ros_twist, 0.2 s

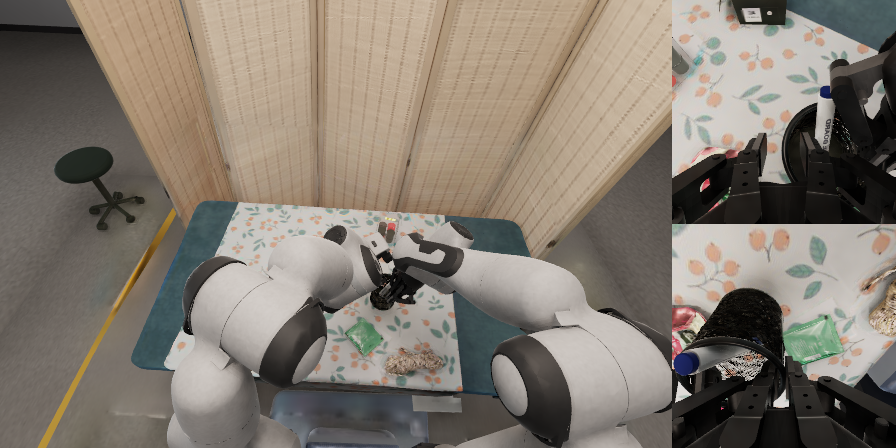R 426 -84 148, -13 39 -91, -95 -31 0, 6. L 501 -47 154, 24 -46 -86, -88 -47 0, 30. Camera -64 79 1068, 64 3 -77, 8 -100 3

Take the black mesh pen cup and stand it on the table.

right_twist: {linear: {x: 0.000, y: 0.000, z: 0.000}, angular: {x: 0.00, y: 0.00, z: 0.00}}
right_gripper: {position: 0.000}
left_twist: {linear: {x: 0.004, y: -0.002, z: -0.006}, angular: {x: 0.03, y: -0.03, z: 0.00}}
left_gripper: {position: 0.000}
